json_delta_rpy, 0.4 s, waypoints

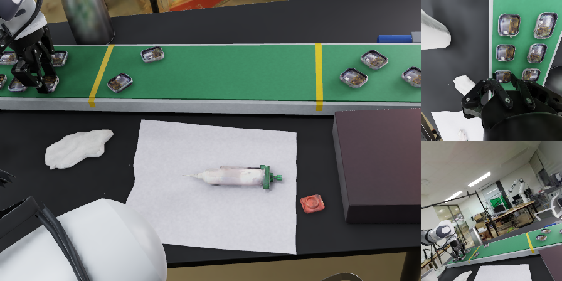R 604 283 64, 1 0 -100, 100 -3 1, 46. Camera -123 -204 748, 63 14 -76, 9 -99 -11

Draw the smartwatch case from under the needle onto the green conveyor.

{"arm": {"position": {"x": 0.7, "y": 2.4, "z": 2.4}, "rotation": {"roll": 0.2, "pitch": 0.4, "yaw": 0.0}, "grip": 0.07}}
